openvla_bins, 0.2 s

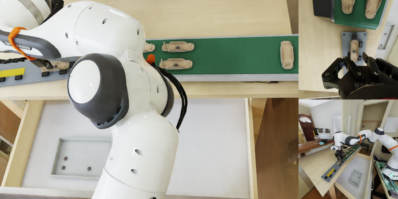R -317 -127 1070, 18 50 85, 0 86 -51, 48. Camera 848, -17 -49 -85

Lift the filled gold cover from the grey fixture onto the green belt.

128 128 128 128 128 128 140
